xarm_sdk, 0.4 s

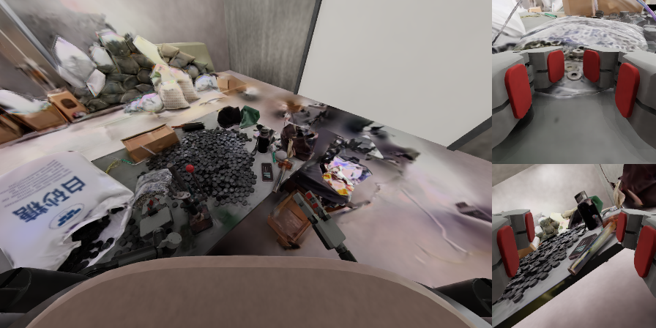R 456 -307 132, 92 39 10, 38 -76 -53, 106. L 486 601 18, 79 57 -24, 58 -81 -4, 21. Base. Camera 76 1 823, 66 1 -75, 1 -100 -1
right.set_servo_cartesian([456.3, -306.8, 131.6, -79.6, -57.5, -75.6])
right.set_gripper_position(850)
left.set_servo_cartesian([486.0, 601.1, 18.4, -171.7, -75.9, 27.4])
left.set_gripper_position(172)
base.move(0.0, 0.0, 0.0)

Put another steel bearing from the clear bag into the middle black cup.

right.set_servo_cartesian([456.3, -306.8, 131.6, -79.7, -57.5, -75.7])
left.set_servo_cartesian([487.0, 599.8, 20.6, -171.6, -75.5, 27.4])
left.set_gripper_position(162)
base.move(-0.1, 0.0, 0.0)
